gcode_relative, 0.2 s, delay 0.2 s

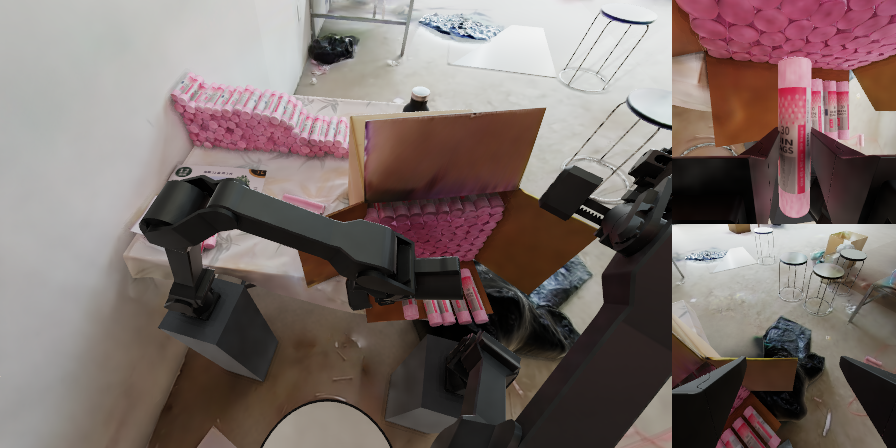R 181 -381 331, 72 -39 -57, -48 -88 0, 86. L 111 -141 110, 40 -28 -87, 26 -88 41, 21. Camera -155 -71 653, 56 15 -81, 26 -97 0

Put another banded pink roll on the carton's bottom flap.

T2 G91 G1 X5.1 Y-10.8 Z-22.9 A0.0 B0.0 C0.0 S16.2
